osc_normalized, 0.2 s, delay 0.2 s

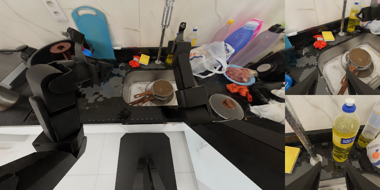R 733 -178 179, 87 -12 -48, -14 -99 -1, 36. L 481 165 260, 80 -45 -40, -49 -87 -1, 45. Base. Camera 217 23 477, 50 0 -87, -1 -100 -1

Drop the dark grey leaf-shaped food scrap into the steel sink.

[0.026, 0.097, -0.166, 0.024, 0.057, -0.026, 0.38, 0.000, 0.000, 0.000, 0.000, 0.000, 0.000, 0.09, 0.000, 0.000, 0.000]
